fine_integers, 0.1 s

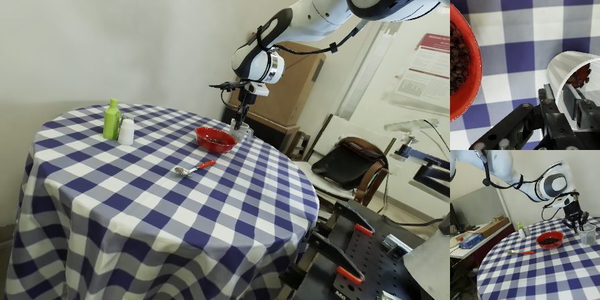R 682 -292 76, 4 -10 -99, 35 -93 11, 15. Camera 200 500 314, 50 -79 -36, -74 -61 30
68173,-29219,7567,29855,5478,310,1453

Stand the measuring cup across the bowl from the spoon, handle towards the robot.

67917,-29073,7715,29930,5498,259,2955
